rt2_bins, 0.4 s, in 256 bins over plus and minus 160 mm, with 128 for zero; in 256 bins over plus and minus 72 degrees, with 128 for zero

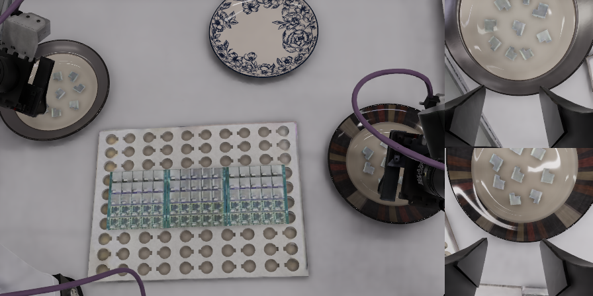R 223 -218 101, 42 8 -90, -9 -99 -13, 66. L 379 435 103, 40 -3 -91, -33 -94 -11, 66. Camera -2 5 854, 36 9 -93, 4 -100 -8

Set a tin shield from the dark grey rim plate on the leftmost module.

0 149 117 106 121 139 114 101 171 140 107 125 135 122 99
